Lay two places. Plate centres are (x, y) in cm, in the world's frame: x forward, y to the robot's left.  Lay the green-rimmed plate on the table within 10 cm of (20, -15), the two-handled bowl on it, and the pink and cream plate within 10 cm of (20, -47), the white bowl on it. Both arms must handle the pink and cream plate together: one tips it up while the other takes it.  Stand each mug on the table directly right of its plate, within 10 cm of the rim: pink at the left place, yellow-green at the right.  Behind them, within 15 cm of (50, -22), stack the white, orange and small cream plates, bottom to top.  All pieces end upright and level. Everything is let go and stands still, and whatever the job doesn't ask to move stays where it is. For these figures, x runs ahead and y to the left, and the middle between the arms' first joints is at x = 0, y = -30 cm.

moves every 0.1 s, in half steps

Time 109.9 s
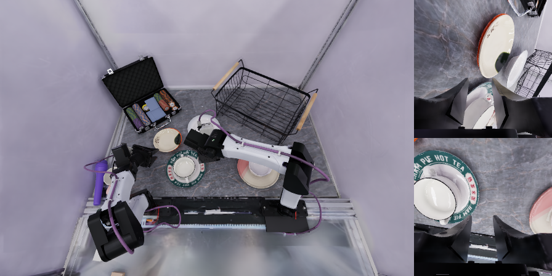C560 R495681327489589545598504517039 L427698344516568572531428562039

R582484499503512506505
R605492495503514506500
R585492495502512502500
R583488495502510506505
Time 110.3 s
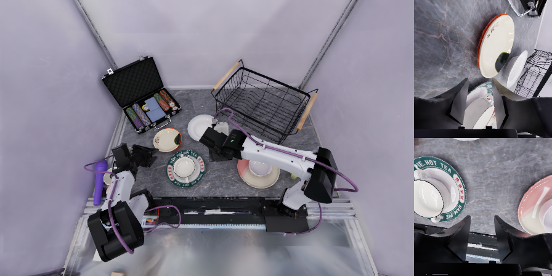C560 R506677327486586549599509512043 L427698344516568572531428562039

R581490495502510506505
R605500491500512504500
R583500489498508502500
R577496486498506504505
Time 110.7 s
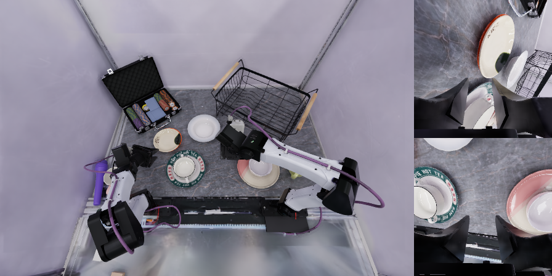C560 R518673328485583553599515504047 L427698344516568571531428562039

R578502484498504504505
R600510482496506502500
R608502481496506504506
R604494480498504506505
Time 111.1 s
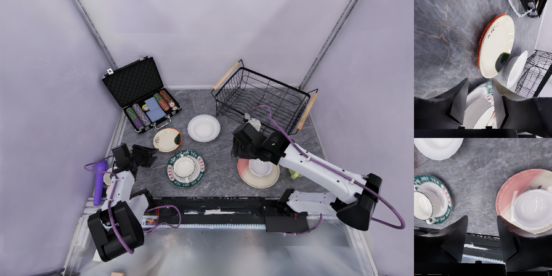C560 R530670329484580557598522498054 L427698344516568572531428562039

R602500478496502506500
R602508474494502503505
R601510472492500503505
R595512470490500503500
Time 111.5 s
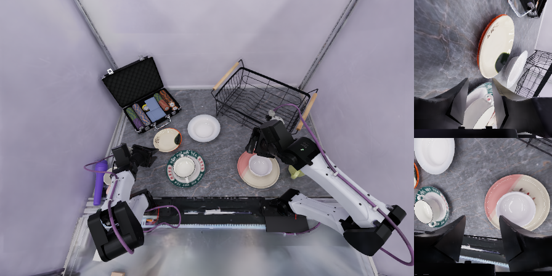C560 R545665330483575564595530491060 L427698344516568572531428562039

R587512469490496505505
R575516468488494505505
R559520467488490505500
R541522467488488505500
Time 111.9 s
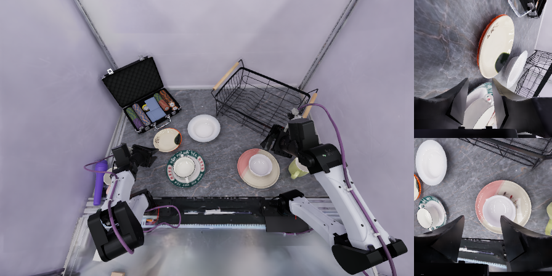C560 R559660331484571568593535485064 L427698344516568572531428562039

R525526466486484503500
R517526469486486503500
R510526471486486503500
R508522475490488505500
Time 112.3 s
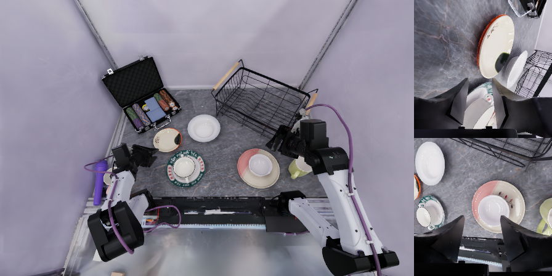C560 R564660330483571568592536485064 L427698344516568572531428562039

R508518477492490505500
R506516478492490505500
R506518478490490505500
R504516478490490505500
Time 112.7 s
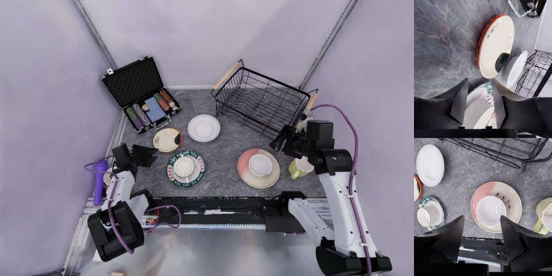C560 R567659330483570569592537485064 L427698344516568572531428562039

R500516480490490505500
R492516479492488505500
R488514481492488503500
R488516481492490503500
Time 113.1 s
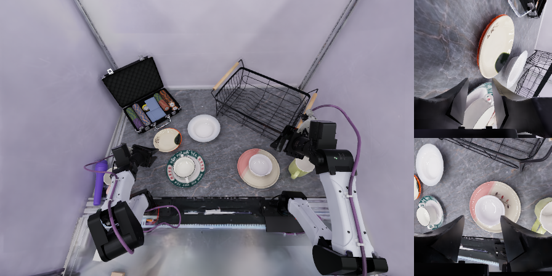C560 R568660329482570569592537486064 L427698344516568572531428562039

R490516481492492503500
R490516481492492503500
R489514483492492503500
R493514487492494503500
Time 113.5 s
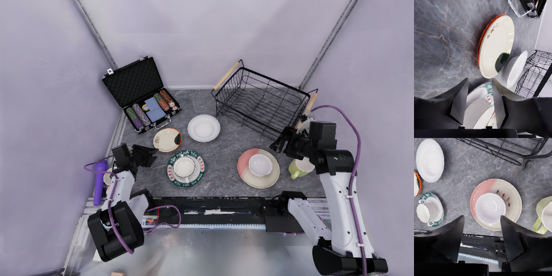C560 R567660328479571567592538488064 L427698344516568572531428562039

R497512492494496502500
R498510496
R502508500
R502506500
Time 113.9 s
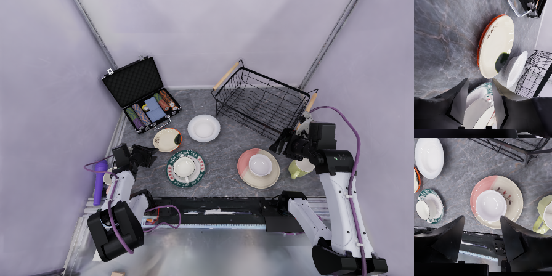C560 R566661327478572565592538489064 L427698344516568572531428562039

R502504502
hold
hold
hold
